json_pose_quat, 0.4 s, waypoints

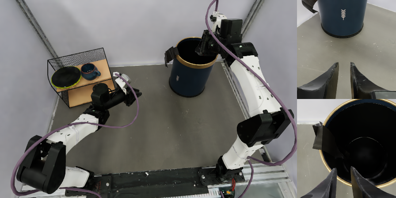R 489 -237 353, 86 20 -47, 12 -97 -20, 23. L 357 57 229, 52 -85 -8, -85 -53 3, 20. Camera -98 39 858, 55 -4 -84, -7 -100 0
{"right": {"position": [0.489, -0.237, 0.353], "rotation": [0.118, -0.856, 0.001, -0.503], "gripper": 0.023}, "left": {"position": [0.357, 0.057, 0.229], "rotation": [0.340, 0.648, -0.347, 0.586], "gripper": 0.020}}

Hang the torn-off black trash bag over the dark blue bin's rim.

{"right": {"position": [0.483, -0.236, 0.368], "rotation": [0.119, -0.846, -0.003, -0.520], "gripper": 0.024}, "left": {"position": [0.356, 0.057, 0.228], "rotation": [0.338, 0.649, -0.348, 0.587]}}
